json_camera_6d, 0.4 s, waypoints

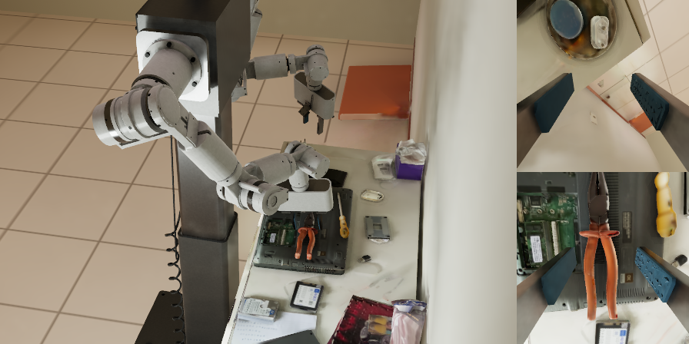R 140 149 2150, 16 63 76, 98 0 -21, 64. L 183 -158 2554, 3 65 76, -67 -55 50, 59. Base. Camera 1453, 0 -82 -58
{"right": {"position": [0.140, 0.149, 2.150], "rotation": [0.132, -0.774, 0.619, 0.978, 0.001, -0.208], "gripper": 0.064}, "left": {"position": [0.183, -0.158, 2.554], "rotation": [-0.745, 0.521, -0.416, -0.666, -0.555, 0.499], "gripper": 0.059}, "base": [0.000, 0.000, 0.000]}

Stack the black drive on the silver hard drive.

{"right": {"position": [0.139, 0.125, 2.068], "rotation": [0.144, -0.735, 0.663, 0.984, 0.036, -0.174], "gripper": 0.094}, "left": {"position": [0.183, -0.158, 2.554], "rotation": [-0.745, 0.522, -0.416, -0.666, -0.554, 0.499], "gripper": 0.060}, "base": [0.000, 0.000, 0.000]}
